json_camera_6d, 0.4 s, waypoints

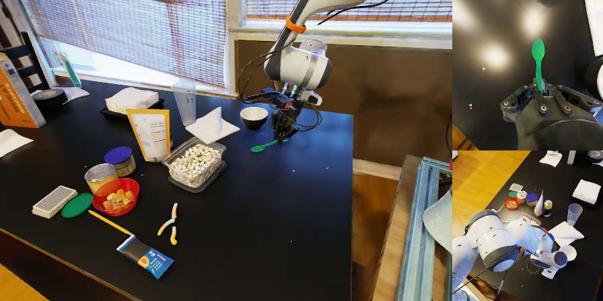R 190 -37 876, -24 85 46, -42 -52 74, 17. Camera 515, -5 -81 -59
{"arm": {"position": [0.190, -0.037, 0.876], "rotation": [-0.875, 0.019, -0.484, -0.422, -0.520, 0.743], "gripper": 0.017}}

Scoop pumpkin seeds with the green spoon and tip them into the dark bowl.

{"arm": {"position": [0.191, -0.037, 0.874], "rotation": [-0.875, 0.020, -0.483, -0.423, -0.518, 0.744], "gripper": 0.005}}
